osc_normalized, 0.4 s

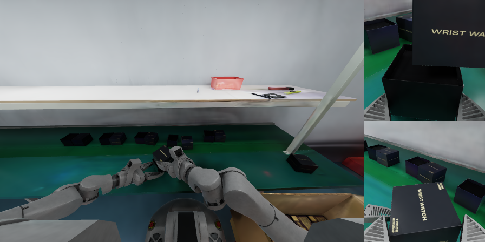R 283 110 165, 72 50 -48, 60 -80 6, 106. L 308 184 36, 61 -62 -48, -71 -70 0, 97. Base. Camera -117 24 636, 87 0 -50, 0 -100 0

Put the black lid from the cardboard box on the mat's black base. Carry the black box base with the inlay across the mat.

[-0.004, 0.225, -0.042, 0.000, -0.016, -0.050, -0.66, -0.026, 0.157, 0.009, -0.012, -0.011, 0.118, -0.51, 0.000, 0.000, 0.000]
